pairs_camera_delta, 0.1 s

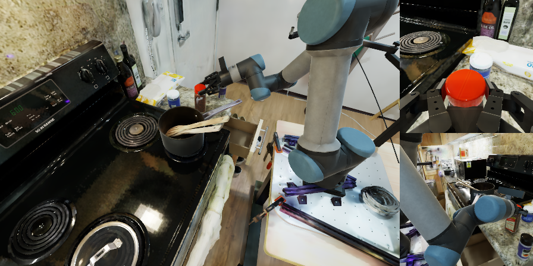R 5 -215 900, -89 33 32, -5 -76 64, 53. Camera 845, 0 -65 -76

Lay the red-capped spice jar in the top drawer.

position x=+1 y=-4 z=-4 grip=-40
